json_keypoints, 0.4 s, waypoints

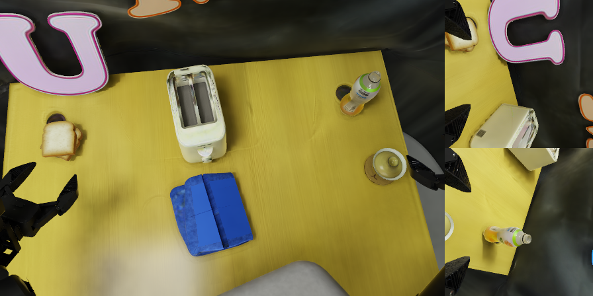R 380 -446 248, 75 30 -59, 39 -92 3, 92. L 424 372 232, 82 -33 -48, -39 -92 -3, 92. Camera 186 26 1018, 29 -3 -96, -11 -99 0
{"right": {"points": [289.6, -481.2, 317.9, 358.3, -393.9, 245.7, 401.8, -497.5, 249.3]}, "left": {"points": [325.5, 411.1, 289.5, 401.8, 320.1, 230.7, 445.3, 423.7, 234.1]}}

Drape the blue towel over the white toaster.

{"left": {"points": [320.4, 270.1, 242.1, 408.1, 178.5, 203.8, 437.1, 284.7, 181.1]}}
